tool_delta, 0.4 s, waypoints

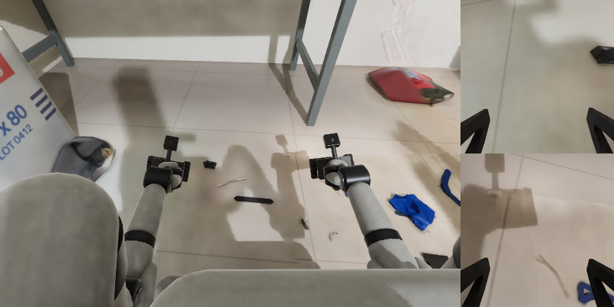R 341 610 535, 12 64 76, 98 -19 1, 89. L -211 617 529, -11 66 75, 98 21 -3, 89. Base. Camera -31, 0 72 69, 100 0 0

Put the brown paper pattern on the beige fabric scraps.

R510503491500500500501 L510497491
